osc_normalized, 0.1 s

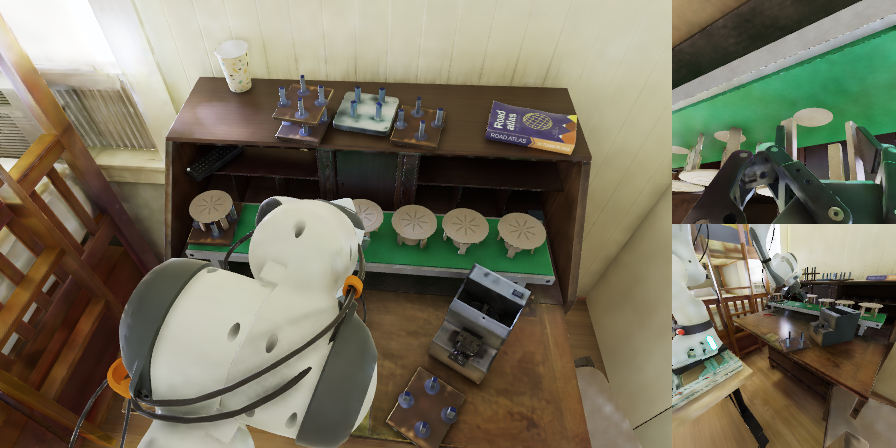R 621 -248 130, 47 -44 -77, 67 74 -2, 63. Camera -18 -202 947, 64 -1 -77, -6 -100 -4

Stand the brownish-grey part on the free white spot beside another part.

[0.000, 0.000, -0.003, -0.004, 0.000, 0.003, -0.11]
